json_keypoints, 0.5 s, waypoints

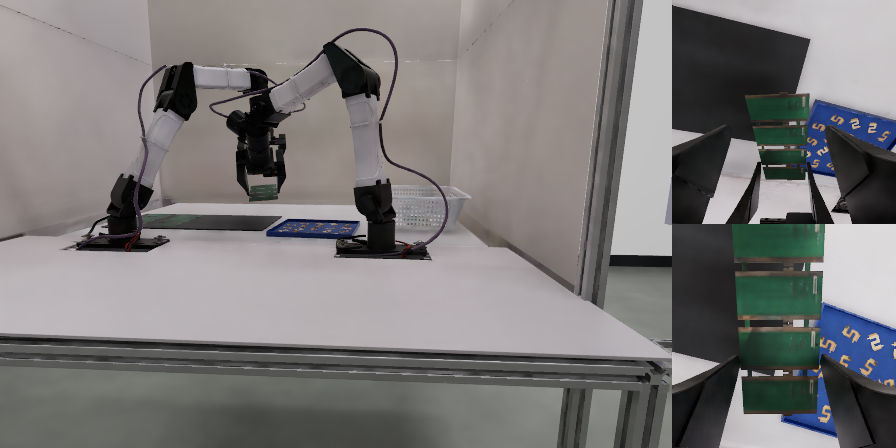R 236 27 115, 71 14 -69, 25 -97 6, 79. L 356 56 179, 36 5 -93, 21 -98 3, 94. Camera -890 -273 226, 98 8 -18, 8 -100 0
{"right": {"points": [151.3, 10.6, 197.6, 224.2, 74.8, 111.5, 248.6, -20.5, 117.7]}, "left": {"points": [312.9, 49.7, 291.2, 368.1, 0.1, 180.9, 344.6, 111.8, 178.0]}}

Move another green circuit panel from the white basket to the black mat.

{"right": {"points": [154.7, 14.8, 207.3, 235.4, 74.7, 126.9, 255.3, -15.8, 133.1]}, "left": {"points": [312.9, 49.7, 291.1, 368.1, 0.0, 180.8, 344.5, 112.1, 177.9]}}
